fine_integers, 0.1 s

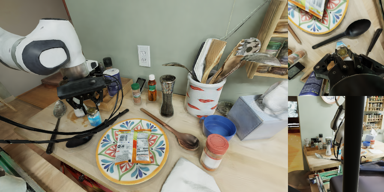R 359 -58 80, 0 2 -100, -78 62 1, 49. Camera 108 -494 449, 68 43 -59, 48 -87 -8
35937,-5829,7993,-13619,28192,254,4851

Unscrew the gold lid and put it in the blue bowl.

35962,-6212,10305,-14177,28065,-3,798
